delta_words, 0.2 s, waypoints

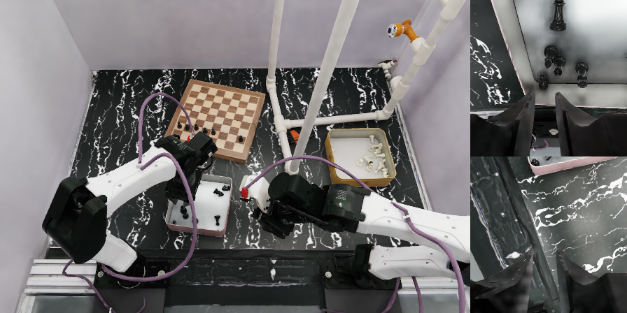R 72 802 285, -59 78 22, 34 0 94, 25. L -156 876 374, -11 98 17, 95 15 -28, 21. Camera 969, -1 86 51, 100 1 0

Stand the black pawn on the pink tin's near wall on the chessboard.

R down 1 tipaway 0 close 1 L left 9 up 4 near 17 ccw 1 open 1
